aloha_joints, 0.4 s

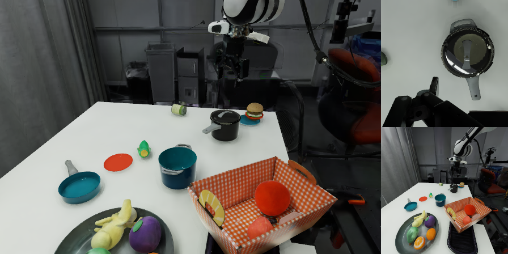R joints -44 23 0 -109 2 137 -87, 472 -450 218, 8 -5 -100, -67 74 -9, 88. Camera 482 403 511, 13 -86 -49, -99 -14 -1
[-0.774, 0.393, 0.008, -1.902, 0.038, 2.398, -1.519, 1.00]

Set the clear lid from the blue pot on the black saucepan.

done
